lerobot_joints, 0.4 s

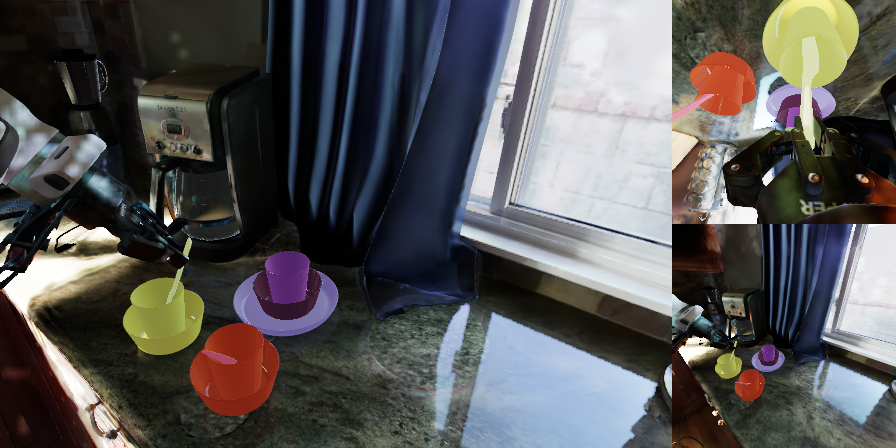R joints -29 -37 57 -162 -14 162 71, 444 109 147, 55 -35 -76, 51 86 -2, 20. Camera 193 -407 481, 68 57 -47, 64 -76 1
{"j1.pos": -29.0, "j2.pos": -37.2, "j3.pos": 57.0, "j4.pos": -161.5, "j5.pos": -13.9, "j6.pos": 162.0, "j7.pos": 70.7, "grip.pos": 23}

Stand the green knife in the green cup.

{"j1.pos": -29.4, "j2.pos": -36.5, "j3.pos": 57.2, "j4.pos": -161.9, "j5.pos": -14.1, "j6.pos": 163.9, "j7.pos": 71.3, "grip.pos": 53}
